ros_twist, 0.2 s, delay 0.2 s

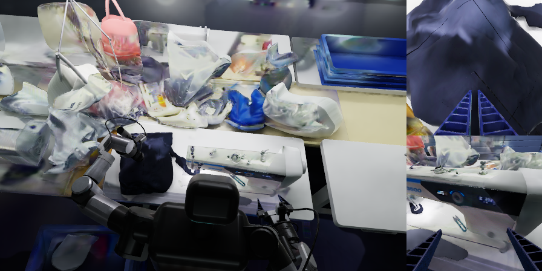R 243 -314 217, 93 27 -27, 28 -96 -1, 103. L 440 381 119, 25 -15 -96, -50 -86 0, 12. Camera -154 -4 1401, 52 3 -86, 9 -100 2

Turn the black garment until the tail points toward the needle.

right_twist: {linear: {x: 0.000, y: 0.000, z: 0.000}, angular: {x: 0.00, y: 0.00, z: 0.00}}
right_gripper: {position: 0.103}
left_twist: {linear: {x: 0.000, y: 0.000, z: 0.000}, angular: {x: 0.00, y: 0.00, z: 0.00}}
left_gripper: {position: 0.027}
